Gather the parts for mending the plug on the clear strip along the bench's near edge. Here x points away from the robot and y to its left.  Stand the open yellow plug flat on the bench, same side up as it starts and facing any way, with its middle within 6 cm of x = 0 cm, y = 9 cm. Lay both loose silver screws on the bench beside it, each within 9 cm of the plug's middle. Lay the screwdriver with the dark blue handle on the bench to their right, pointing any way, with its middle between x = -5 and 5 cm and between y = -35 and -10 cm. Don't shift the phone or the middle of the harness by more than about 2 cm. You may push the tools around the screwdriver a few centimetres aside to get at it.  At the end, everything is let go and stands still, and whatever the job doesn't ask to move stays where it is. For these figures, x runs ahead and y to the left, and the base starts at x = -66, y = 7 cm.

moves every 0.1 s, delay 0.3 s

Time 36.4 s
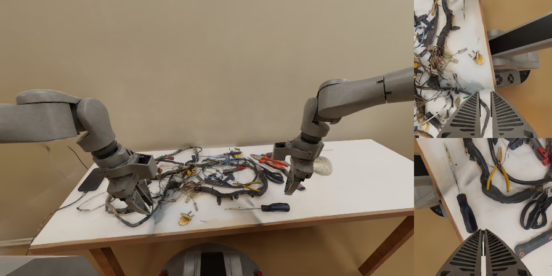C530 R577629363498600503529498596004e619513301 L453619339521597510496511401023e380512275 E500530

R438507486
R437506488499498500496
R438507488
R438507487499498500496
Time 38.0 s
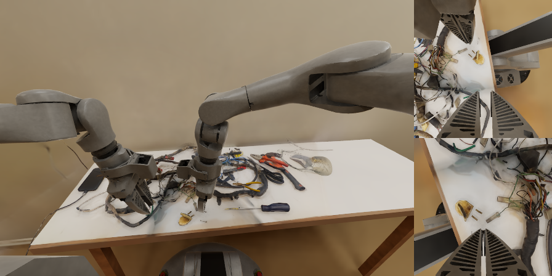C530 R496639352492600503524499597004e569524328 L454619339521597510496511401023e381512275 E500530

R499500502500500500514
R500499501500500500512
R502500500500500500510
R502500500
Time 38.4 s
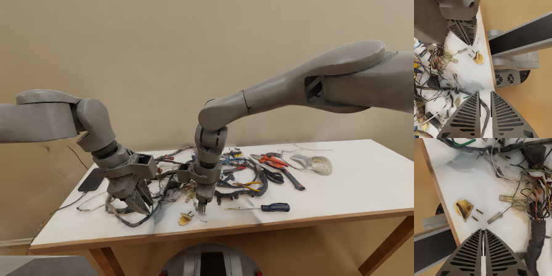C530 R496643352493600503524499597005e568524328 L454619339521597510496511401023e381512275 E500530

R503500501
hold
hold
hold
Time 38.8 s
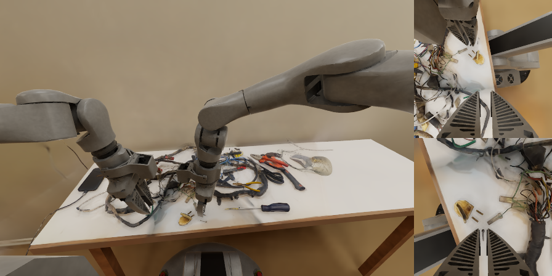C530 R496642352492600503524499597014e568523328 L454619339521597510496511401023e381512275 E500530

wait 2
R500491500
R500482500
R506470499
R511463498
R518466499500501500535
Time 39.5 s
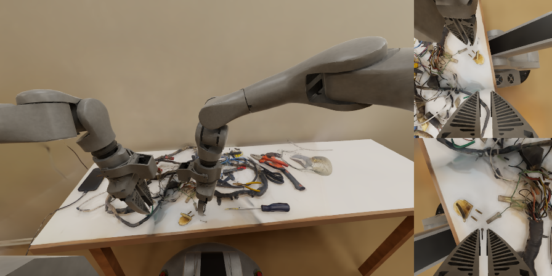C530 R496641352493600503524499597014e569521328 L454619339521597510496511401023e381512275 E500530

R521472499500501500535e519470494
R519481498500500500521e516474494
R514485500
R507492500
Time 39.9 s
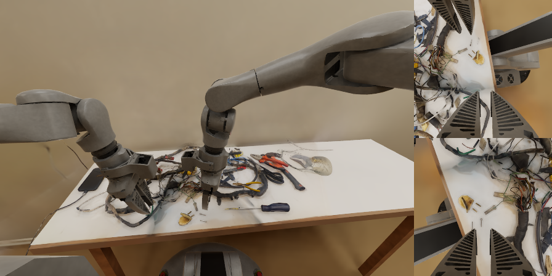C530 R502629352493600503525499597037e573514327 L454619339521597510496511401023e381512275 E500530

R503497501
hold
hold
hold
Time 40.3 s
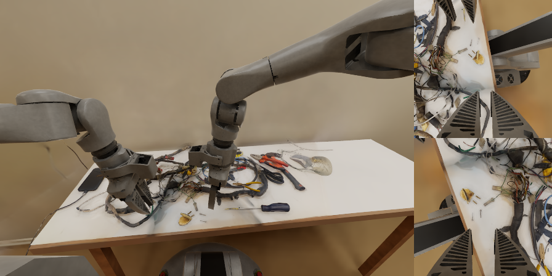C530 R506625351492600503524499597048e578507325 L454619339521597510496511401023e380512275 E500530

hold
hold
hold
hold
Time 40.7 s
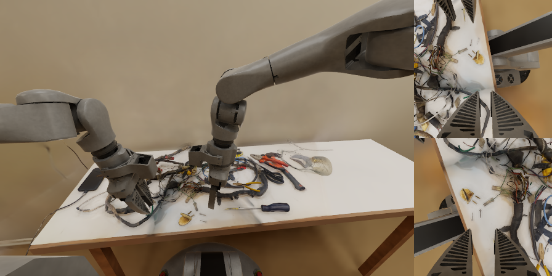C530 R506624351492600503524499597048e578507325 L454619339521597510496511401023e380512275 E500530

hold
hold
hold
hold
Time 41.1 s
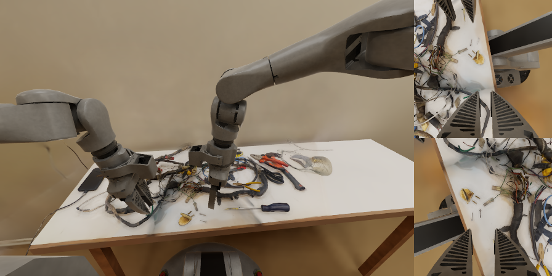C530 R506624351492600503524499597048e578507325 L454619339521597510496511401023e380512275 E500530

hold
hold
hold
hold
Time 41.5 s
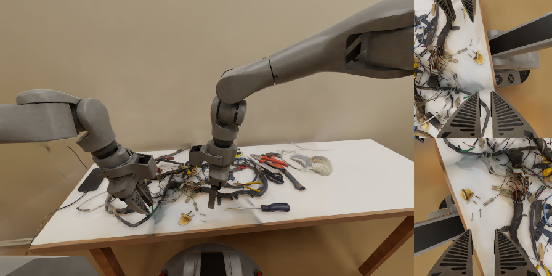C530 R506624351492600503524499597048e578507325 L454619339521597510496511401023e380512275 E500530

done
